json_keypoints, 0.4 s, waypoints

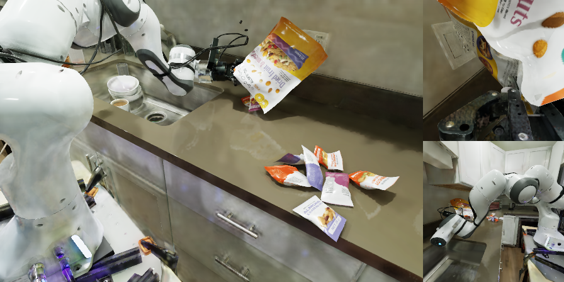R 778 129 123, 60 -80 7, -72 -58 -37, 5. Camera -18 -462 493, 56 59 -58, 73 -69 1
{"arm": {"points": [706.0, 224.7, 114.8, 787.5, 136.6, 127.8, 769.1, 121.9, 118.3]}}

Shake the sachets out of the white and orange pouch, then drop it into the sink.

{"arm": {"points": [702.9, 191.1, 119.1, 783.7, 102.1, 126.5, 769.4, 90.7, 118.4]}}
